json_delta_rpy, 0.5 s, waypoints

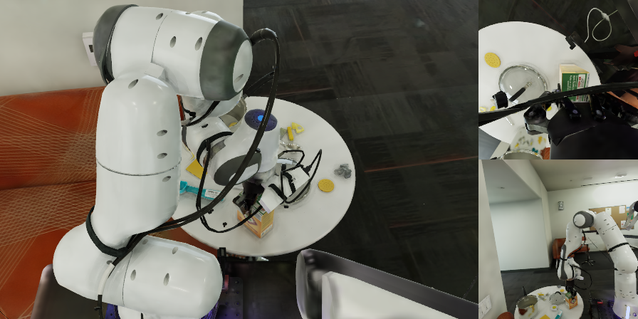R 361 -200 86, 2 0 -100, -67 74 -1, 50. Camera -302 -147 1125, 62 -1 -78, -2 -100 0

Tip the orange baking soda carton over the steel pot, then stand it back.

{"arm": {"position": {"x": -2.4, "y": 0.2, "z": -1.7}, "rotation": {"roll": 0.1, "pitch": 0.3, "yaw": 0.0}, "grip": 0.85}}
